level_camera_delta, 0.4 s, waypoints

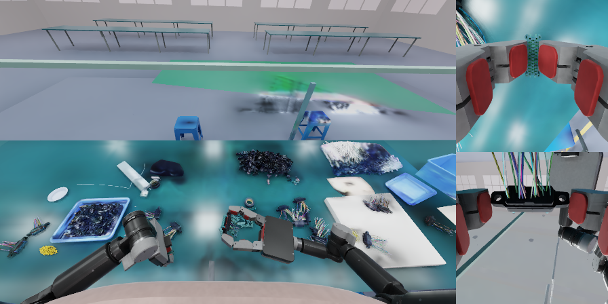R 8 657 246, -97 -4 25, -24 -4 -97, 86. L -267 890 186, 0 100 0, 43 0 -90, 14. Base. Camera 953, 2 70 71, 100 -2 0

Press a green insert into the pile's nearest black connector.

R500500500500500500496 L500500500500500500499 B499509522
